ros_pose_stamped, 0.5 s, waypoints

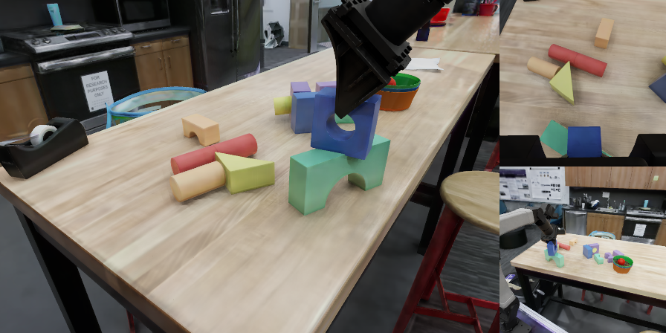R 375 43 138, 64 20 -74, 31 -95 1, 31. Camera 145 414 288, 66 -57 -49, -66 -75 -2
pose: {position: {x: 0.3755, y: 0.0432, z: 0.1384}, orientation: {x: -0.922, y: -0.149, z: -0.353, w: 0.053}}
gripper: {position: 0.0310}

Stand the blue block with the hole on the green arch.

pose: {position: {x: 0.3741, y: 0.0417, z: 0.1444}, orientation: {x: -0.922, y: -0.150, z: -0.353, w: 0.054}}
gripper: {position: 0.0738}
